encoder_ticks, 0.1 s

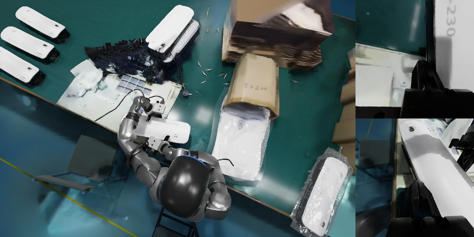R joints -65 10 72 -2 52 53 -24, 133 216 72, 17 76 -63, 98 -7 18, 0. L joints -48 72 -42 37 -24 -4 -81, 266 245 51, 0 -56 -83, -98 -18 12, 0. Camera 72 48 917, 25 12 -96, 42 -91 0
1309,2158,2870,2020,2637,2651,1773,0,1499,2863,1574,2465,1779,2003,1130,0

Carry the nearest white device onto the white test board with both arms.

1316,2150,2882,2047,2586,2609,1740,0,1509,2841,1557,2503,1790,1968,1100,0
